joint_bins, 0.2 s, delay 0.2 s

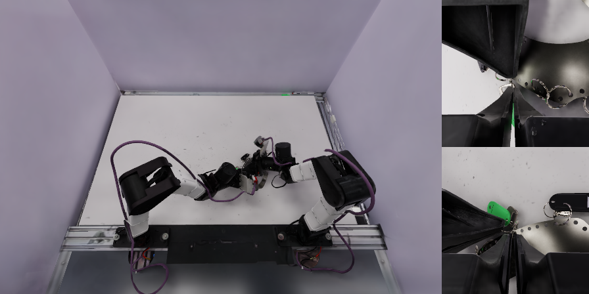R joints 15 98 27 32 -46 3, 276 -103 29, 34 84 -43, 69 -53 -49, 2. L joints -60 110 45 33 -4 45, 262 -72 26, 48 -69 -53, -77 -5 -63, 3. Camera -110 11 854, 52 -1 -86, -1 -100 0

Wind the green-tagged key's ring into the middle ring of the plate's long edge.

127 128 127 130 122 128 0 128 130 129 129 128 128 0
